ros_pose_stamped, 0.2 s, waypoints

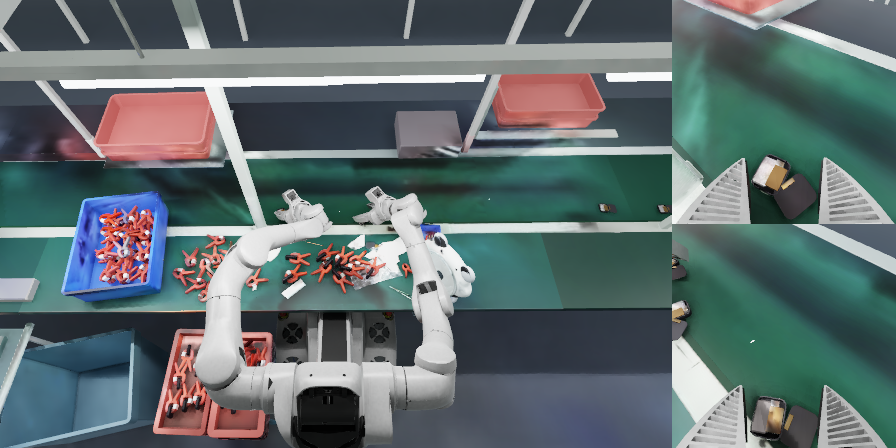R 704 -114 42, 43 42 -80, 71 -71 0, 73. L 725 204 40, 54 45 -71, 64 -77 0, 70. Camera -85 -25 1367, 49 1 -87, 0 -100 -1
right_pose: {position: {x: 0.7036, y: -0.1142, z: 0.0420}, orientation: {x: -0.876, y: -0.362, z: -0.294, w: 0.119}}
right_gripper: {position: 0.0731}
left_pose: {position: {x: 0.7250, y: 0.2041, z: 0.0400}, orientation: {x: -0.868, y: -0.317, z: -0.360, w: 0.130}}
left_gripper: {position: 0.0700}

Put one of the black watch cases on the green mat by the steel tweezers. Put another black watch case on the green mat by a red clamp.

right_pose: {position: {x: 0.7063, y: -0.1046, z: 0.0389}, orientation: {x: -0.875, y: -0.366, z: -0.294, w: 0.120}}
right_gripper: {position: 0.0681}
left_pose: {position: {x: 0.7288, y: 0.2108, z: 0.0390}, orientation: {x: -0.867, y: -0.316, z: -0.362, w: 0.130}}
left_gripper: {position: 0.0699}
